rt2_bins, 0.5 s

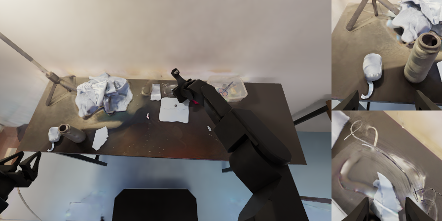R 634 -138 14, 45 38 -81, 65 -76 1, 35. L 308 357 149, 87 1 -50, 1 -100 0, 55. Camera 229 -97 659, 43 2 -90, 1 -100 -2

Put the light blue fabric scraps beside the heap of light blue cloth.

0 128 128 128 128 128 128 186 128 128 128 128 128 128 113
